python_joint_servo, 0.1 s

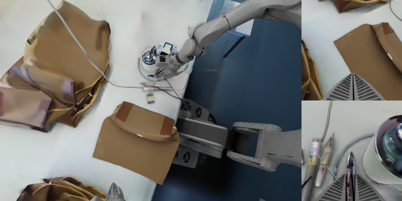R joints 8 -60 -113 -100 110 -40 -24, 593 -233 18, 40 14 -91, 35 -94 1, 16. L joints -29 64 105 -81 -60 71 -48, 599 356 244, 27 -26 -93, -51 -85 9, 0. Camera 523 123 942, 7 -20 -98, -95 -31 0
right.servo_j([0.142, -1.049, -1.981, -1.741, 1.923, -0.704, -0.416])
right.gripper.move(0.016)
left.servo_j([-0.507, 1.117, 1.839, -1.412, -1.040, 1.242, -0.842])
left.gripper.move(0.000)

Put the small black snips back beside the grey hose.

right.servo_j([0.142, -1.049, -1.981, -1.741, 1.922, -0.704, -0.416])
right.gripper.move(0.013)
